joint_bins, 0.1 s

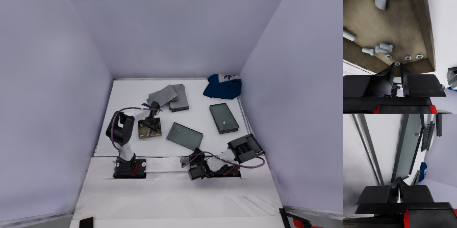R joints 108 86 19 -19 59 7, 94 -135 21, 80 31 -52, 55 -1 84, 0. L joints -26 102 61 -51 0 -94, 249 144 24, -3 1 -100, 93 -37 -4, 18. Camera -167 40 969, 50 -1 -87, -1 -100 0

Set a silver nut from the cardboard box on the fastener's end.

128 128 128 128 128 128 0 123 128 144 112 128 123 0
